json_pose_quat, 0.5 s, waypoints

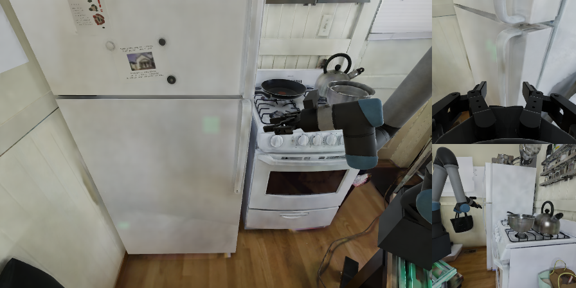R 512 67 170, 91 6 -41, 5 -100 -3, 56. Camera 316 696 553, 45 -67 -59, -83 -56 0
{"arm": {"position": [0.512, 0.067, 0.170], "rotation": [0.025, -0.841, -0.012, -0.540], "gripper": 0.056}}

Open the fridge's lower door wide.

{"arm": {"position": [0.520, 0.071, 0.159], "rotation": [0.028, -0.825, -0.036, -0.564], "gripper": 0.055}}
